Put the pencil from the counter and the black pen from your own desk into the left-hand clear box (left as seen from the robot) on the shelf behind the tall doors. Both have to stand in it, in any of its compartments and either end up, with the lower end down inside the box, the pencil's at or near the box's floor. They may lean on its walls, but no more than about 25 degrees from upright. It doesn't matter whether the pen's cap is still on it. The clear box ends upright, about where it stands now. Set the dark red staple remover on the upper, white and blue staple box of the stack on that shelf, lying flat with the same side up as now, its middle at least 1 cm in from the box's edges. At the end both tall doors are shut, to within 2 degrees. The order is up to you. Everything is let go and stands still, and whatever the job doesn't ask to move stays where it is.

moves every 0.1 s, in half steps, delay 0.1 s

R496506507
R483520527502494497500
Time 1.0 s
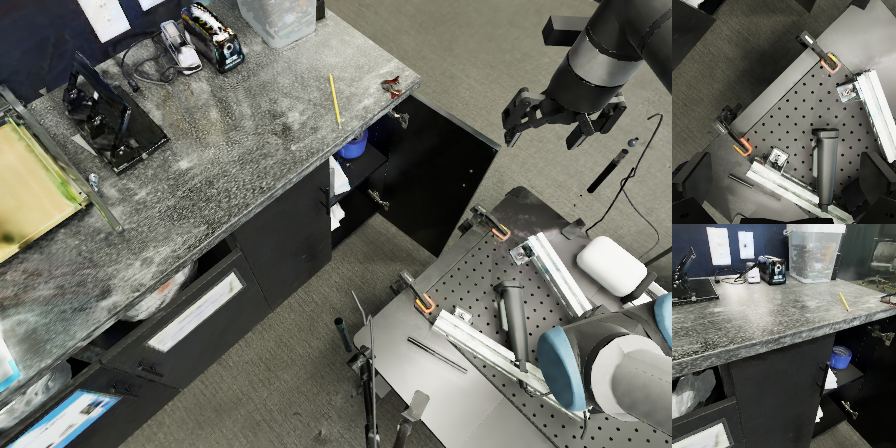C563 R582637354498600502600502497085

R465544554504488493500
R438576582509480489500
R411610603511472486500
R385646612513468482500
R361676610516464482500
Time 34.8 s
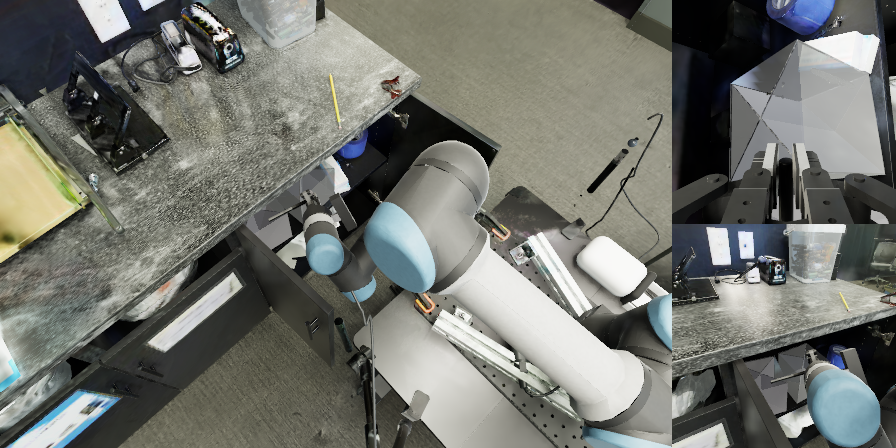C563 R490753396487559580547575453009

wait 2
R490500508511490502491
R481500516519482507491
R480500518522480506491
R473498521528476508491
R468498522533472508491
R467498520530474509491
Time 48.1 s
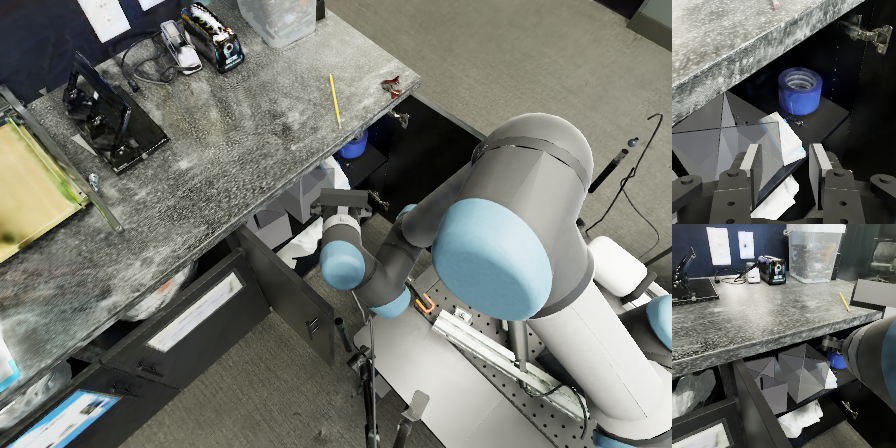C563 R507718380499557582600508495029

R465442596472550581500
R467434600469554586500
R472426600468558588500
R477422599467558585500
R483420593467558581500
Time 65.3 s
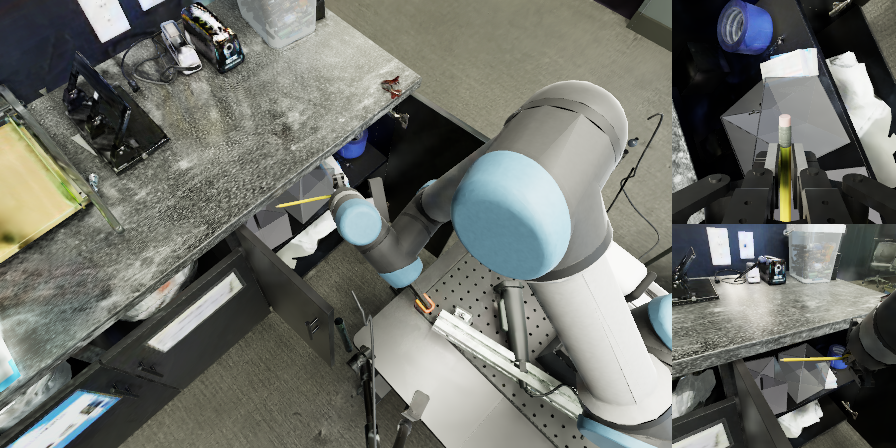C563 R505729386490574566525566429007

R443612578559486456493
R465590549546492467493
R481562528531496477493
R490536513517498487493
R494518506510500492493
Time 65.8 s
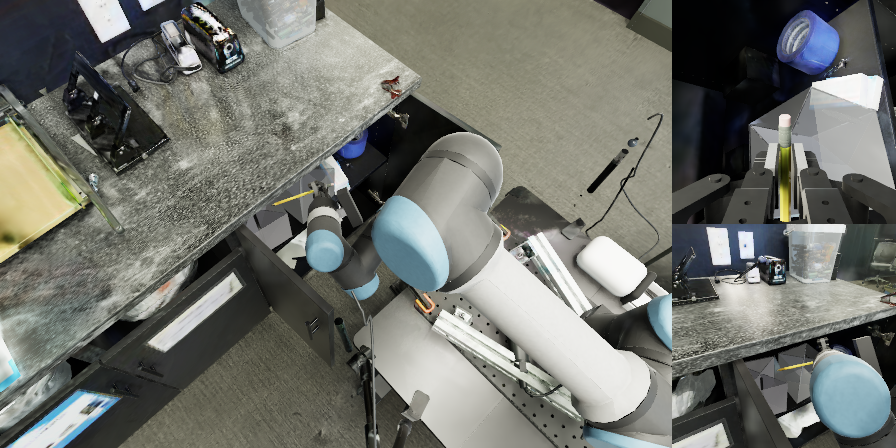C563 R497744398497554584544576452007

R496508502
R497504501
hold
hold
hold
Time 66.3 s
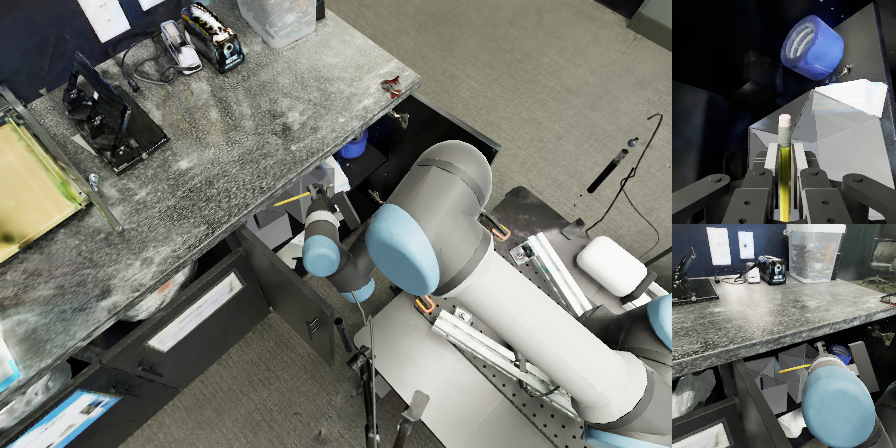C563 R496745398499551586546577455007

hold
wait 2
R491500506510486499493
R484500511519474495493
R473502514527464493493
R467504515536458491493
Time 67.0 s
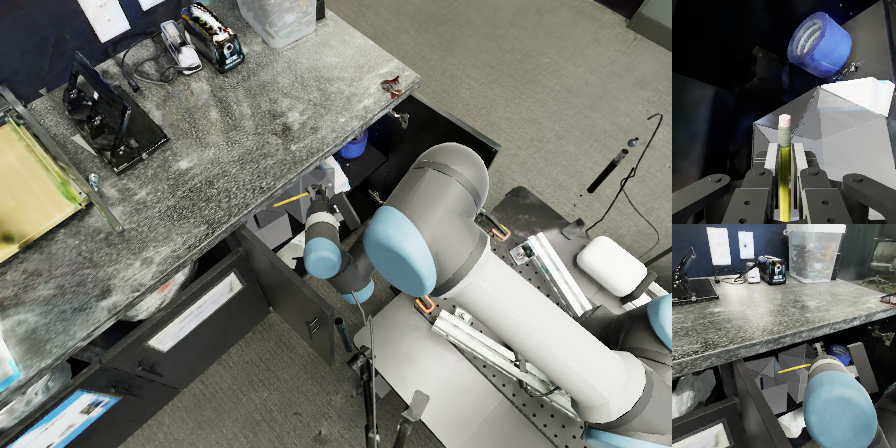C563 R495745399495548587548578460007

R461506514538454491493
R459506510540454489493
R467504508531464491493
R466504505531466491493
R464506501530466490493
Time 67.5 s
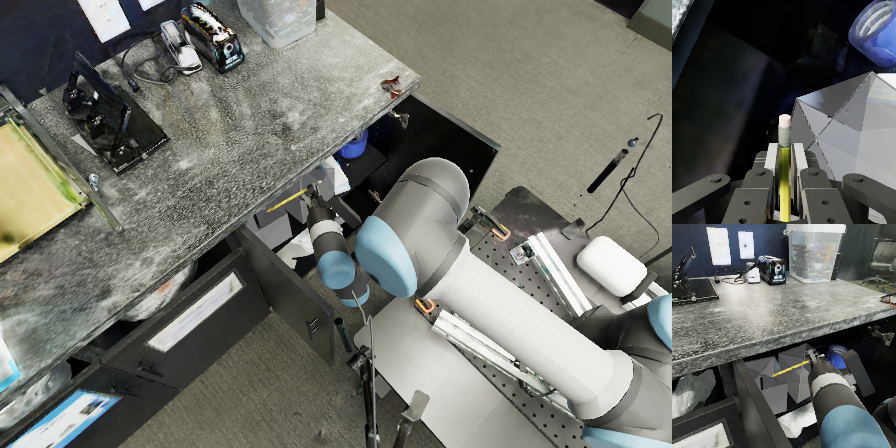C563 R489746400476533592558580486007

R467506501527470491493
R464508497528470489493
R463508496529468487493
R465508495528472489493
R464508494529470487493
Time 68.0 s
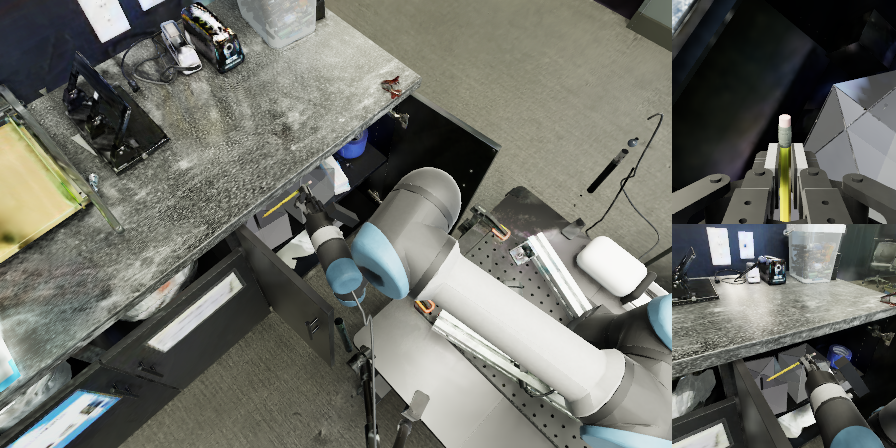C563 R483747399463521590563577508007

R462510493529468487493
R466510494526470488493
R465512493528470484493
R463514492529468483493
R466514494527472483493
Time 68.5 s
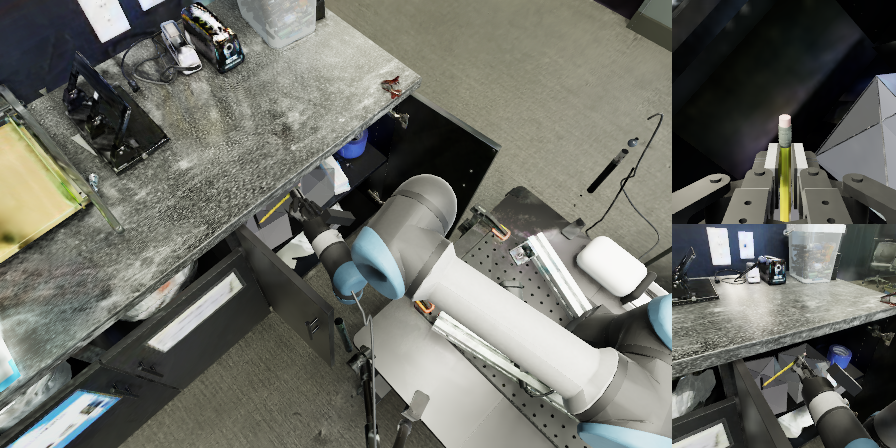C563 R477749398449511585565570529007

R466516491528470482493
R466518491528470482493
R469518493525472482493
R470520491526472481493
R470524491527472479493
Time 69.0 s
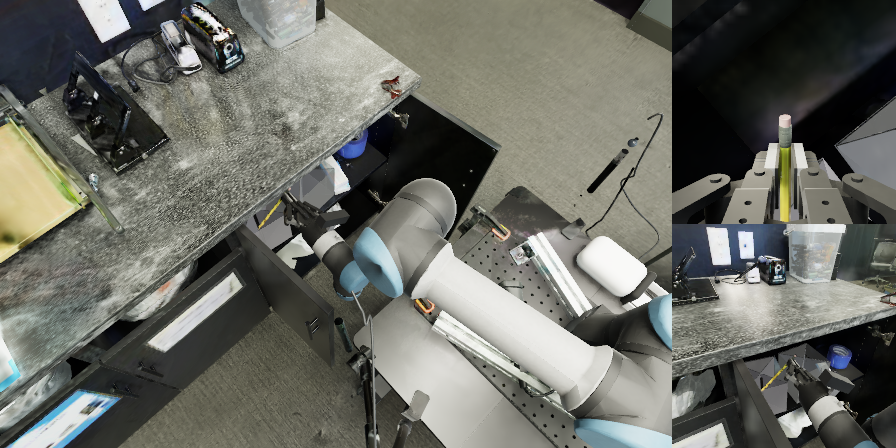C563 R472751396437505577565558549007

R474524493524474480493
R475528492523476477493
R476530493525478475493
R478530494525478475493
R484526495520484479493
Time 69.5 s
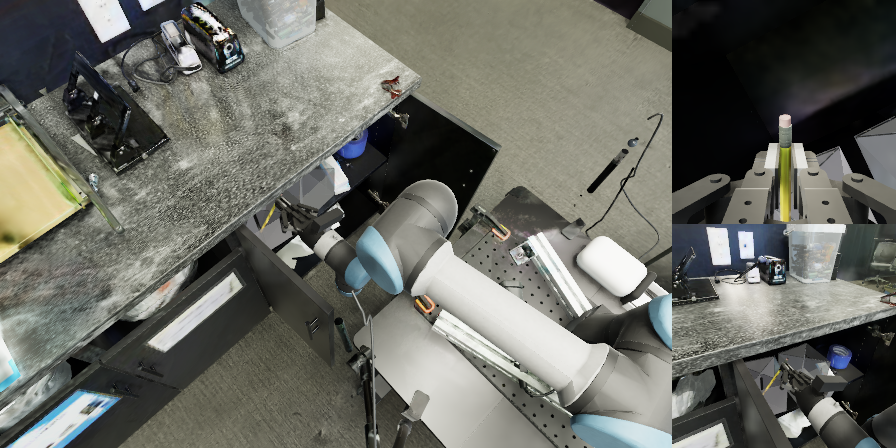C563 R467755394427503569563544564007

R488526497517486480493
R491526499516488482493
R494526499513490482493
R494526499513492482493
R496526500512492484493
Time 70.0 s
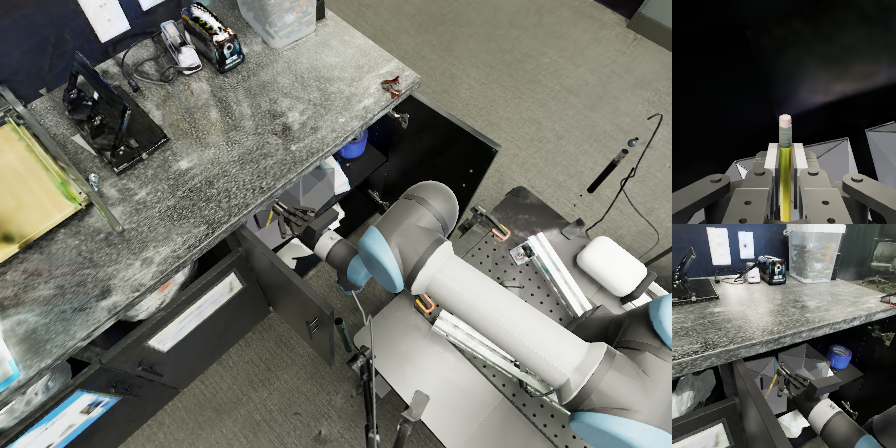C563 R465759393423505563562530573007

R496524500511494486493
R497522501510496487493
R499520502509496489493
R501518503506498490493
R501518503506498490493
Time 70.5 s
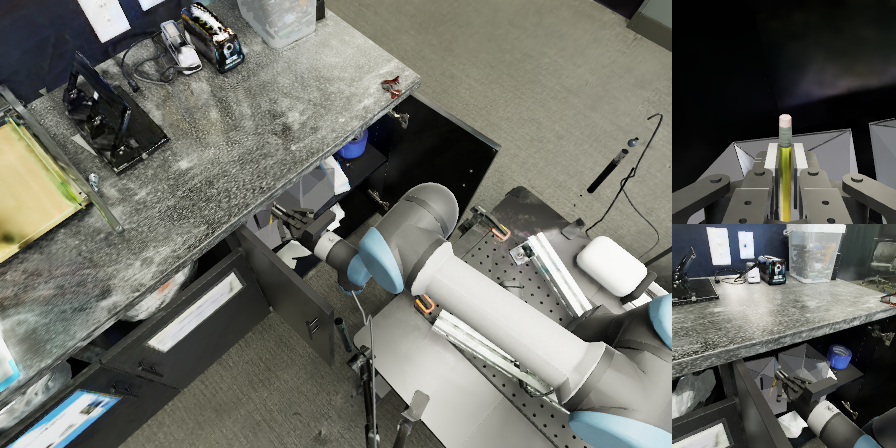C563 R464762392421507561561522576007

R502516504505498491493
R502514504505498491493
R502514504504500493493
R502512504504500493493
R502512504504500493493
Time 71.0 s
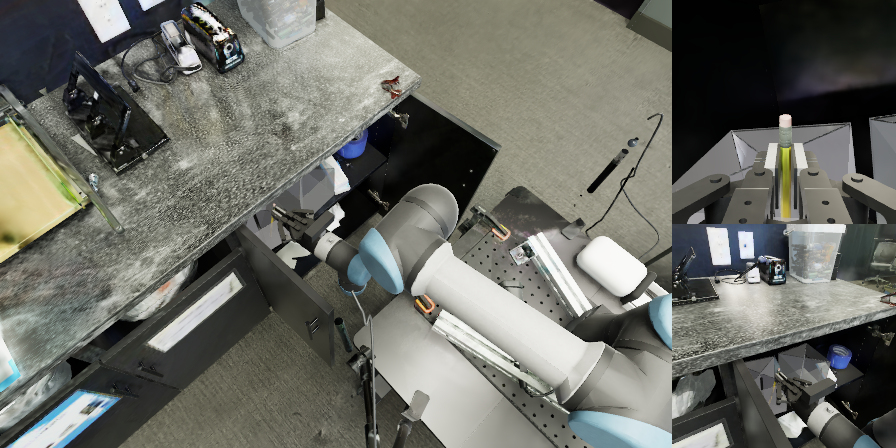C563 R464764392421509561561517577007

R502510504503500495493
R501510503503500495493
R501510503503500495493
R501510503503500495493
R501510503505500496493
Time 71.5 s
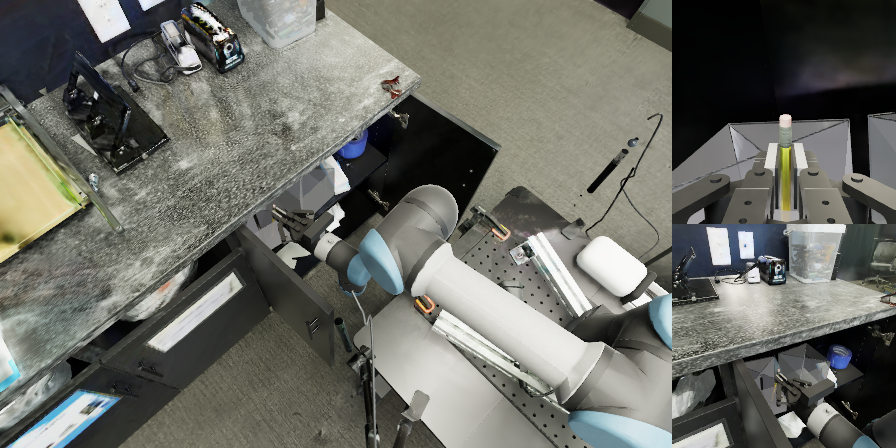C563 R464765392421510561561513578007

R501510503505498496493
R502510501503498495493
R502510501503498495493
R502510501
R502508504
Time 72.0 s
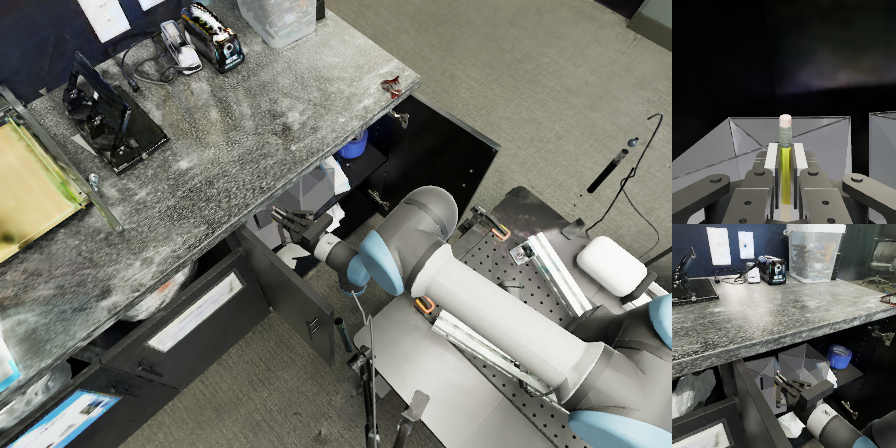C563 R463767392421510560561510579007

R502506504
R502504504
R502502504
R502502504
R502502504
hold
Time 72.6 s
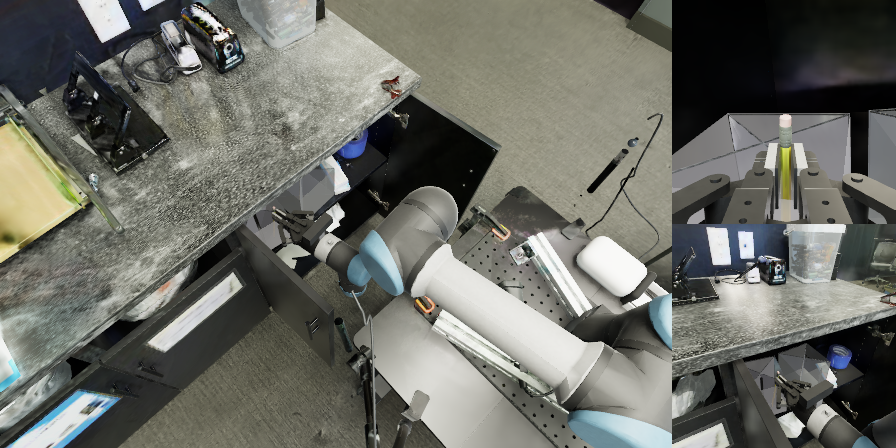C563 R464767392421511560561509579007

hold
hold
R500498500500500500540
R498498499500500500540
R498498499500500500540
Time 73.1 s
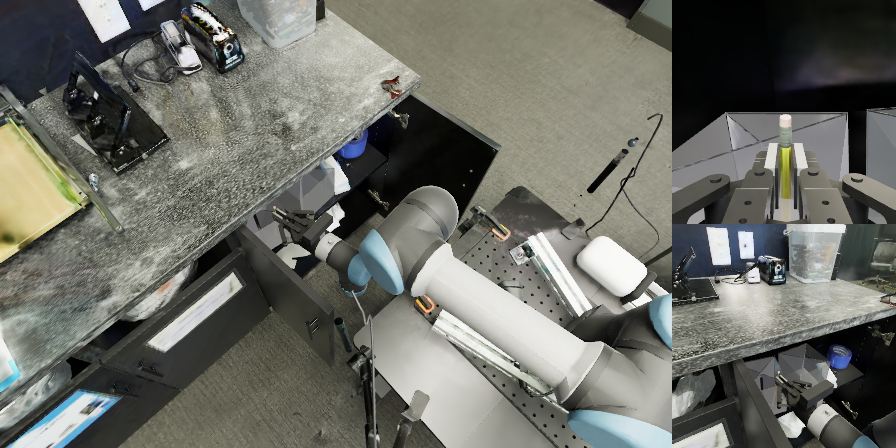C563 R464768392421511560561509579007

R498498499500500500540
R498498499500500500540
R498498499500500500525
R498498499500500500510
R498498499500500500509
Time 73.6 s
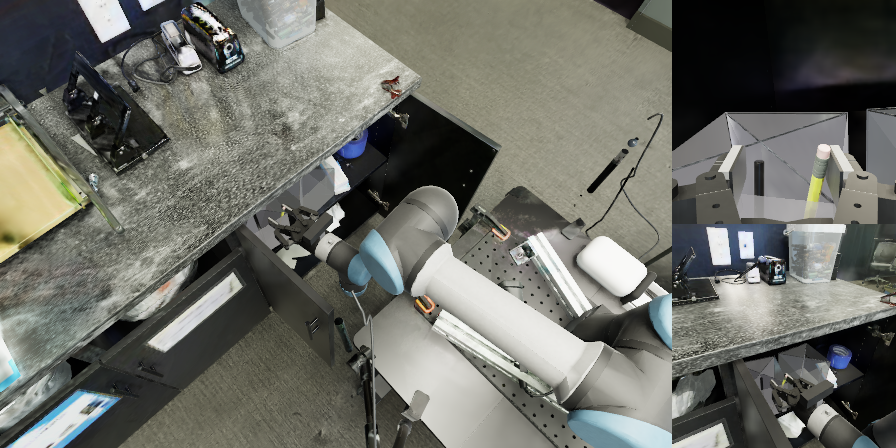C563 R464768392421511560561509579050

hold
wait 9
R508490495
R512482491
R517472487
R521466485
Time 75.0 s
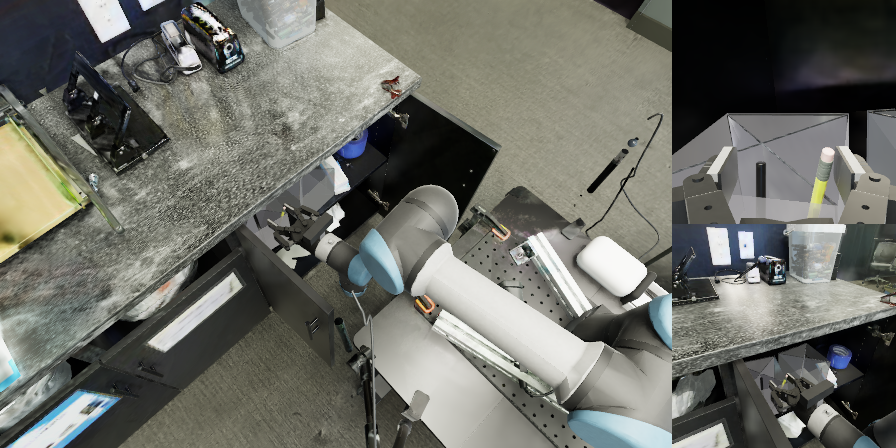C563 R464767392421511560561509579056

R524462484
R524460484
R519466488
R514476492
R511484497
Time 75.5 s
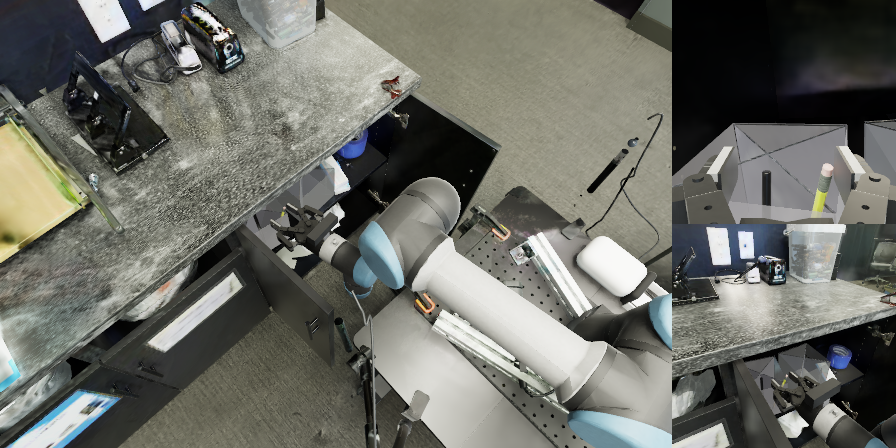C563 R467762389421511560561509579056

R507490500
R505494503
R502496504
R502498504
R502498504
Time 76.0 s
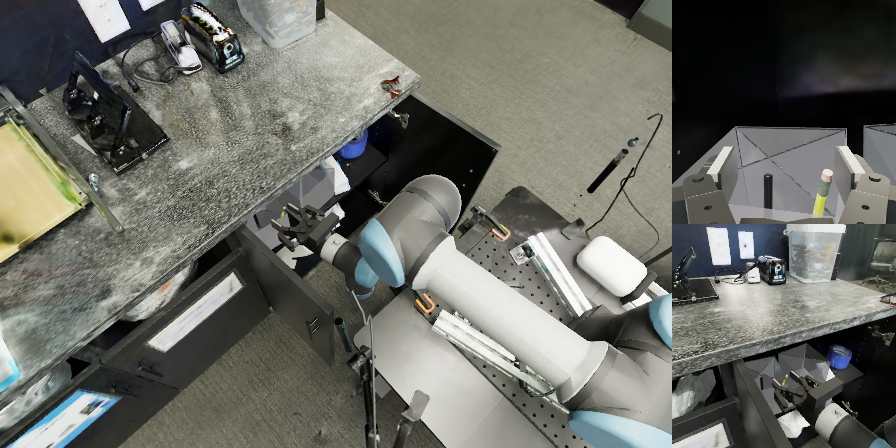C563 R468760388421511560561509579056

R502500504
hold
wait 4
R500498507500502496500
R506488532498504487500
R519474565492508474500
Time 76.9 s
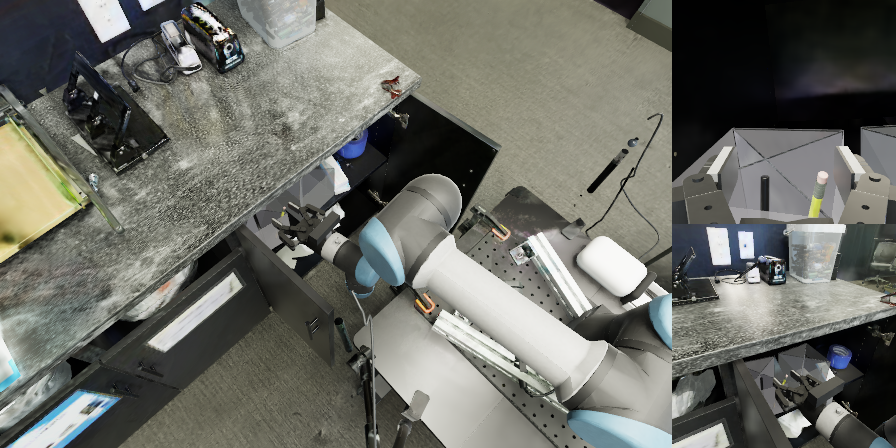C563 R468760389421511560561509579056

R540458599487512459500
R569442624479516445500
R604432633475518433500
R641424626469518425500
R677422601463516422500
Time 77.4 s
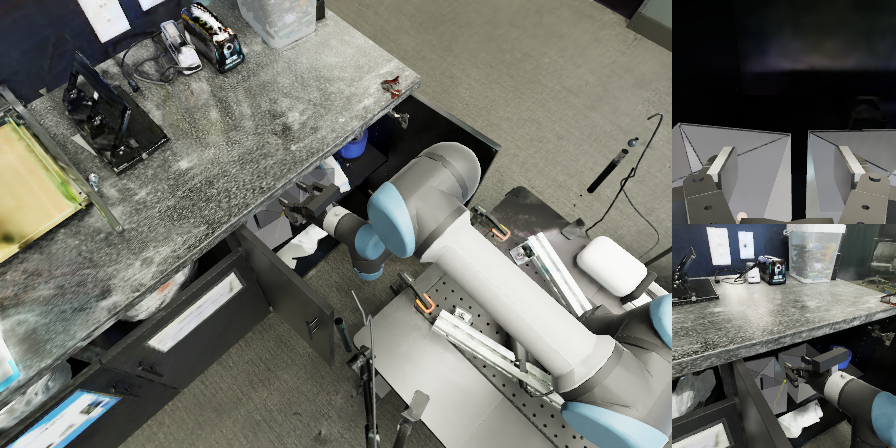C563 R475753404430532563567500574056

R703424567459512421500
R716432531458510427500
R712440498458506435500
R688452476462504447500
R645466469472502462500
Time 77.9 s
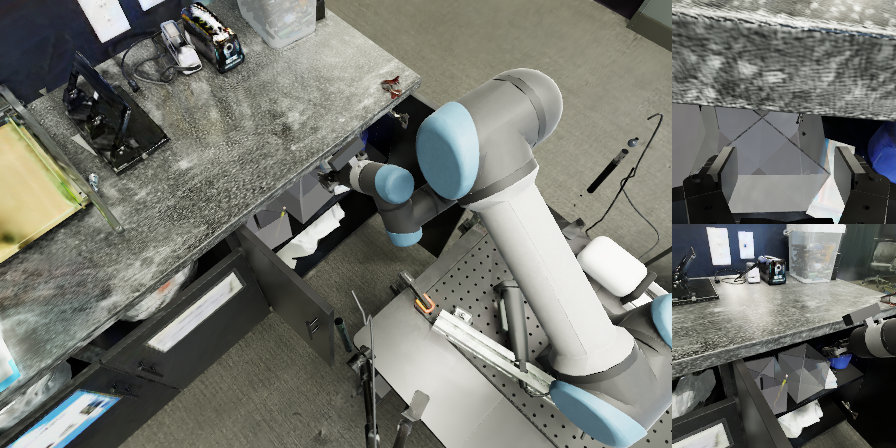C563 R503742414453568557569488571056

R598478473480502476500
R558488482488502486500
R531494488494500491500
R516498493
R509500496
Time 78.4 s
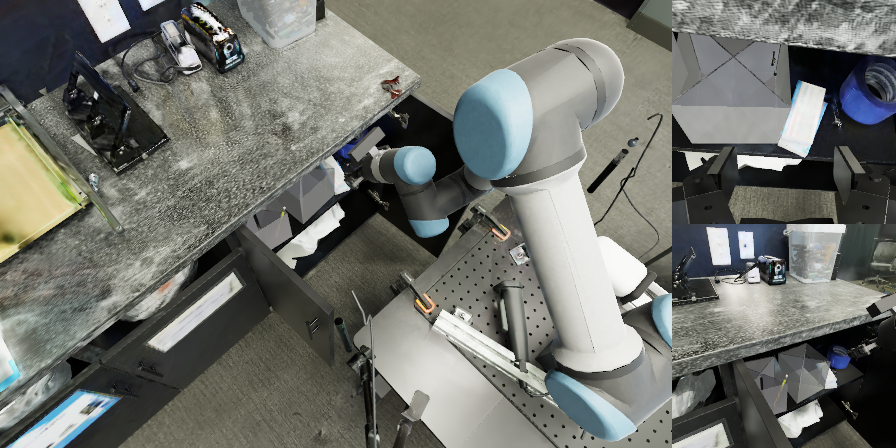C563 R518739411463579550568486572056

R507500497
R504500498
hold
hold
hold
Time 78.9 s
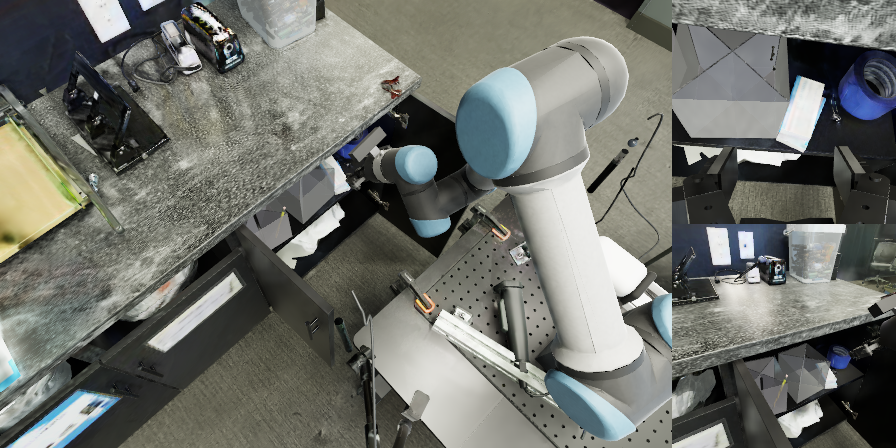C563 R519739411464579549568486572056

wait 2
R511482521501502498500
R542434570505506491500
R589370627510510480500
R637312670512512472500
R623336645510510476500
R637326637511512474500
R619352605508510479500
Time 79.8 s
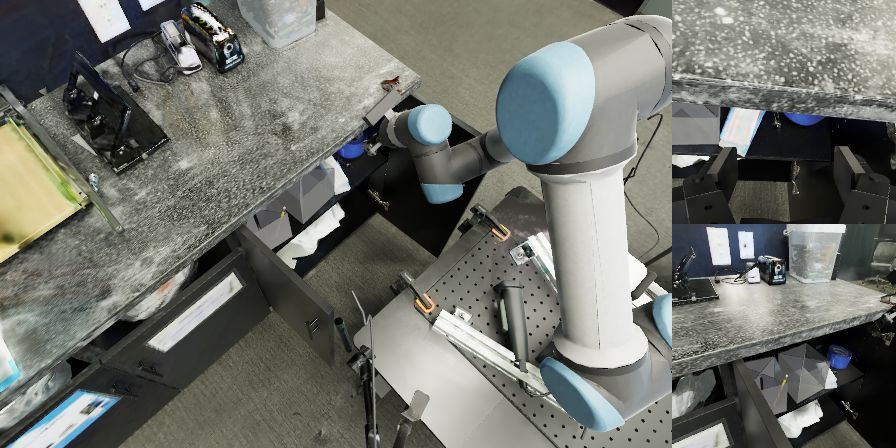C563 R532721428474580554569476568056

R589392573505506484500
R559428545503504490500
R534460525501502494500
R515480514
R507490507
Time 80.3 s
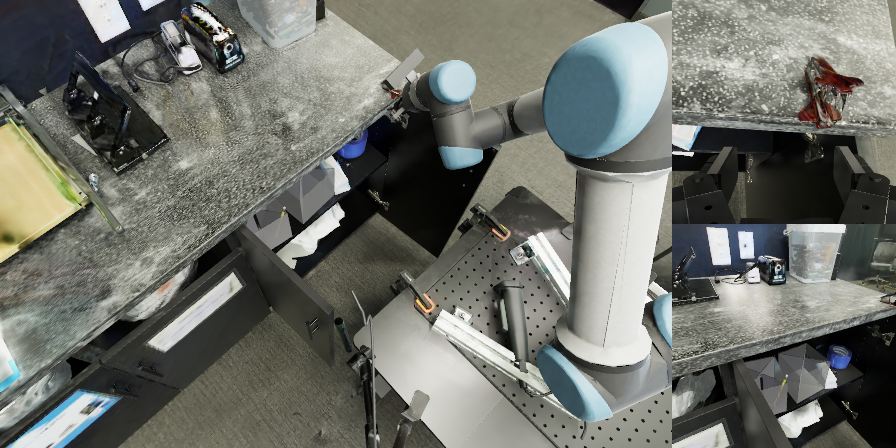C563 R544706438482580557569469565056

R503494507
R501496503
hold
hold
hold
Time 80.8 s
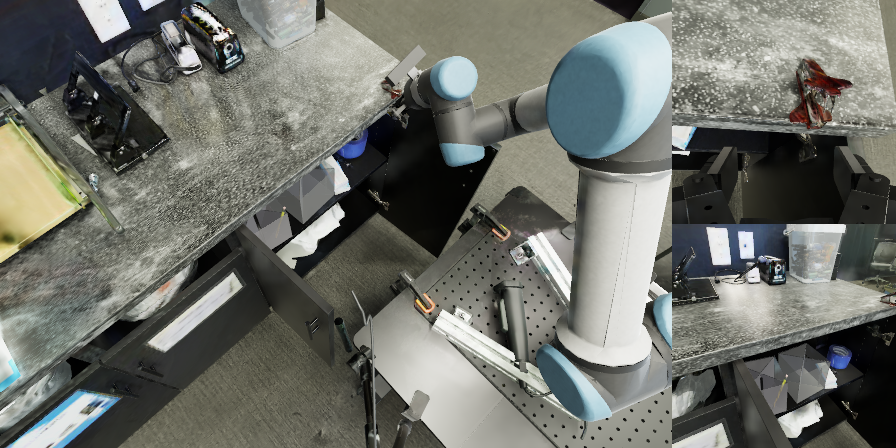C563 R545705439483580557569469565056

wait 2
R497496517499496497500
R490484555495488490500
R484470588491480480500
R484468596489478479500
R488474577492482483500
R493484550493488489500
R496494526496494495500
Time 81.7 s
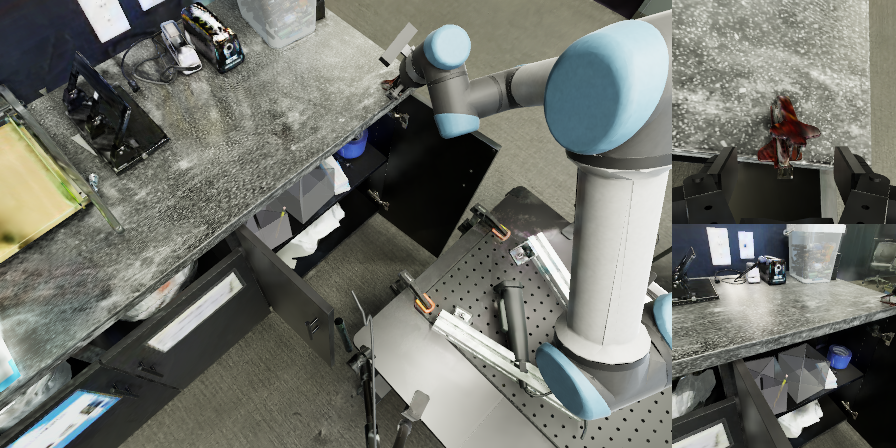C563 R543700450485583553561466571056

R499502513
R500504504
R501506503
R500506500
R501506498
